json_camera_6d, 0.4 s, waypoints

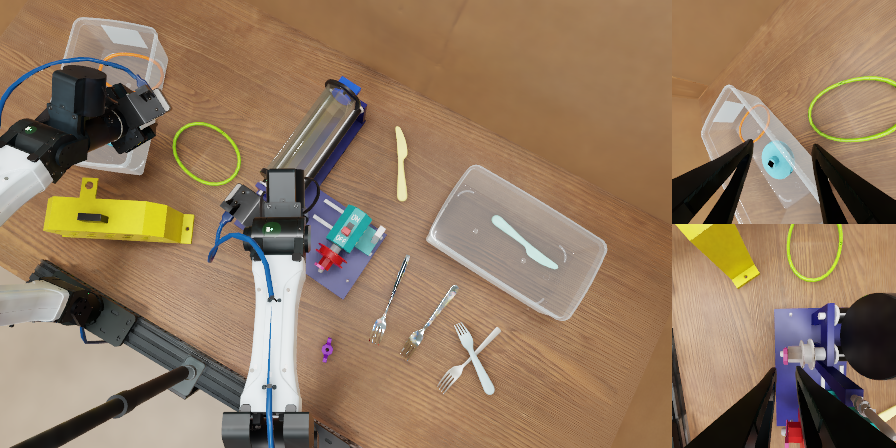R -126 11 821, -29 -3 96, 57 -81 15, 21. L -369 -213 843, 16 -43 89, 47 83 31, 59. Camera 959, 0 -16 -99
{"right": {"position": [-0.126, 0.011, 0.821], "rotation": [-0.768, -0.589, -0.252, 0.569, -0.808, 0.154], "gripper": 0.021}, "left": {"position": [-0.369, -0.213, 0.843], "rotation": [0.870, -0.363, -0.334, 0.466, 0.827, 0.314], "gripper": 0.059}}

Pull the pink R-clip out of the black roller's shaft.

{"right": {"position": [-0.125, 0.010, 0.822], "rotation": [-0.769, -0.593, -0.239, 0.575, -0.805, 0.145], "gripper": 0.021}, "left": {"position": [-0.274, -0.070, 0.816], "rotation": [0.583, -0.420, -0.695, 0.720, 0.664, 0.203], "gripper": 0.060}}
